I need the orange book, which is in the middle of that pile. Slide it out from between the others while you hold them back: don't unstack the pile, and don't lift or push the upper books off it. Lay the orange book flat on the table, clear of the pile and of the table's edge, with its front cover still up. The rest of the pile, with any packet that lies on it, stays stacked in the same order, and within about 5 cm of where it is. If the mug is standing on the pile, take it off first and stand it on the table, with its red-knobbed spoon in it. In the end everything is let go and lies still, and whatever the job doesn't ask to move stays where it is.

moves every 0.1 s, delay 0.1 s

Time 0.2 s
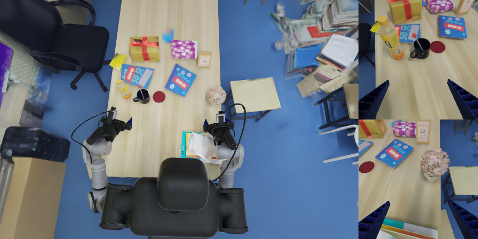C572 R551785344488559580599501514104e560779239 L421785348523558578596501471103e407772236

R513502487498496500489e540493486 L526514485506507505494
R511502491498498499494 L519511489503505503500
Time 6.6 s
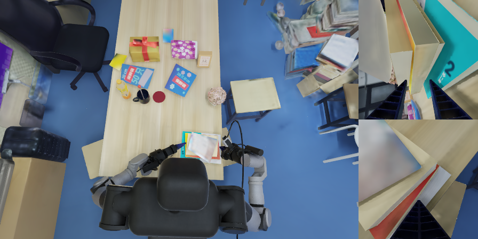C572 R564829310452577543575510565000e590765217 L511829314586529542474596488041e410773243

R490500500
R490499500
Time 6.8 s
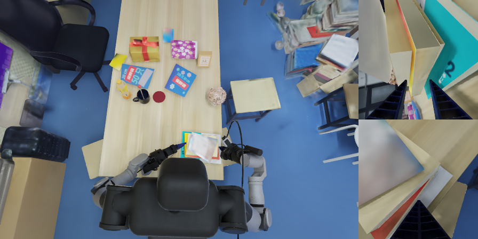C572 R563829310452577543575510565000e590765217 L511829314586529542474596488041e410773242

R493499500
R495499500
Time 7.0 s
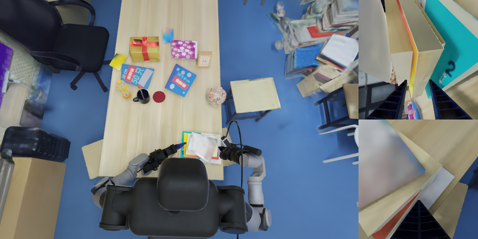C572 R562829310452577543575510565000e590765217 L511829314586529542474596488041e410773242

R496500500
R496500500
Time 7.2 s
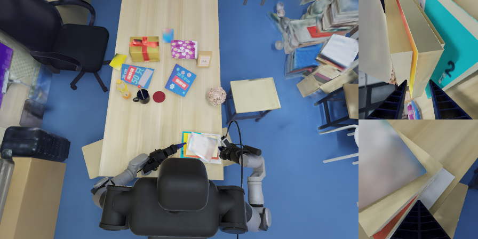C572 R562829310452577543575510565000e590765217 L511829314586529542474596488041e411773242

R496500500
R496500500
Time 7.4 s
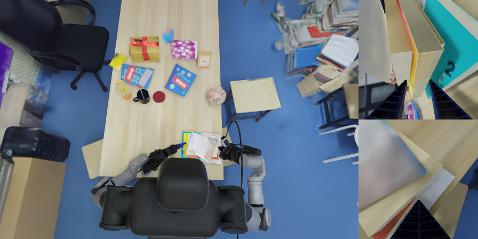C572 R562829310452577543575510565000e590765217 L511829314586529542474596487041e411773242

R496500500
R496500500
R500498500
R504496499 L501500500
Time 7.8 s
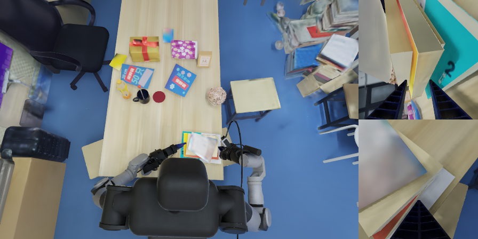C572 R562829310452577543575510565000e590765217 L511829314586529542474596487041e411773242

R511488498500499499514 L504501500
R518482498499498497506 L506501500
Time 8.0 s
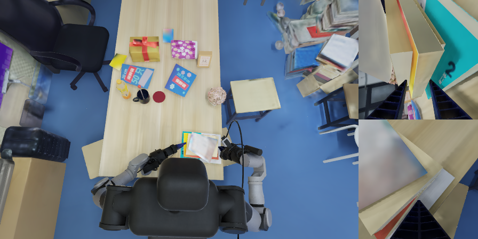C572 R563827310451576543574511566002e591764217 L511829314586529542474596487041e411774242

R513473499499496495506 L506502500
R506466501499495493500 L506502499
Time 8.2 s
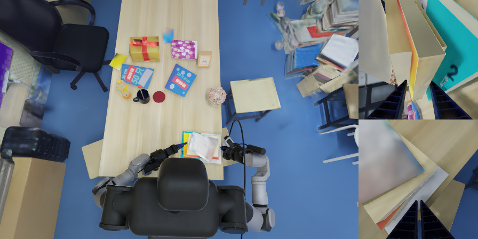C572 R566823309453578541573510567007e594762218 L513829314586529542474596487041e412774242

R501472502500496494500 L505502499
R493475503500495494511 L502500500501500499500
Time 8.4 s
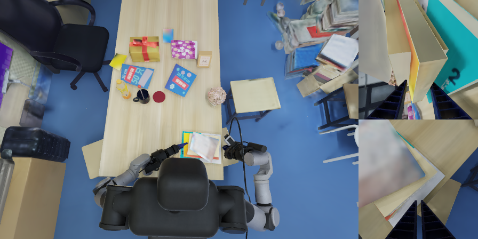C572 R567817309455580539572507569009e597760219 L514829314586529542474596487041e413774242

R486472503498494493511 L500499500
R484472504499494493506 L499499500501500498500
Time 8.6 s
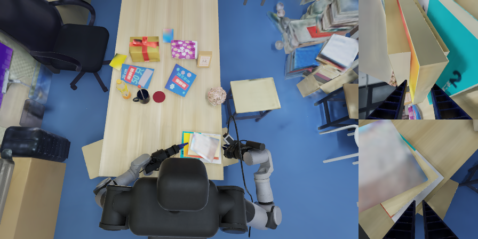C572 R565812309457583536570505571017e599758222 L514829313586528542475596488041e413775242

R479478505500494493512 L499497500503500497492
R472481505499494493511 L498496501504500495492
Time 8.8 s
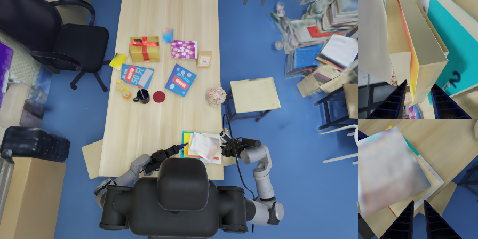C572 R562806310460585534567502574022e601757227 L514829313587526542476597489040e414775241

R470481505499493494506 L498495501504500495495
R470485505499493493510 L498495501504499495493
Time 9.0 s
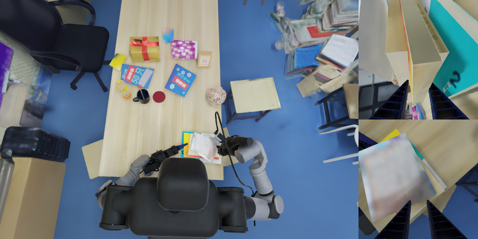C572 R555803310463587531565500576030e601757233 L514828313588521542480598493035e416776239

R468490505499493492510e503491544 L498494501504499495493e515505488
R466491505499493492505e502487547 L498495501504499495500
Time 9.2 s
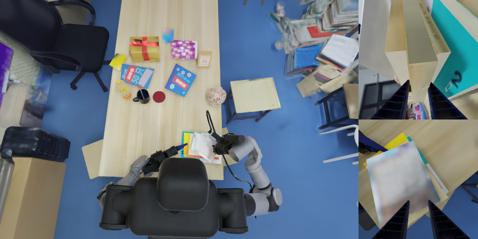C572 R549800311466590529561498579037e601757242 L514827312589517543483598496031e419777237

R467494504499493492509 L498495502503499496500
R465496504499492492508 L498497502502500497500
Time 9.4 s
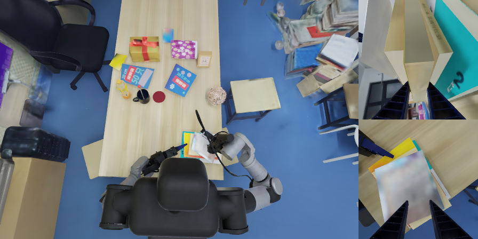C572 R542799311470592526558495581041e600755251 L514826312589513544486599499029e421778235

R464497504498492492500e481491550 L498497502502500497500
R479498503499495495500e494484534 L499498503
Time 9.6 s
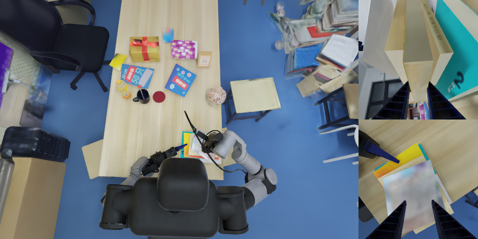C572 R534798312474594524553493584046e596754260 L513826312589511544488599500029e422778234

R481499503499495494508 L499498503500499500471
R472500503498494492508 L499498503500500500471e506501495
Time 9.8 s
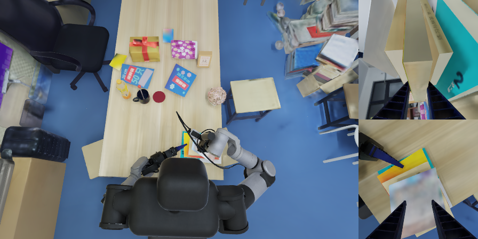C572 R530798312477595522550492586048e593752268 L513825312589510544489599501028e423778234

R464498504499493492505e467488544 L500498502500500500474e507502495
R480498503500496495500e486482529 L499499502501499500474
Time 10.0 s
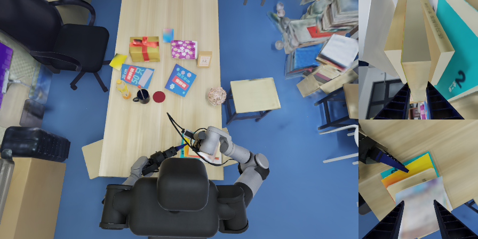C572 R523798312481596520546491589054e587751275 L513825312589510543489599501026e424779234

R481504504499494493505 L499499501500499500474
R474511504497492489505
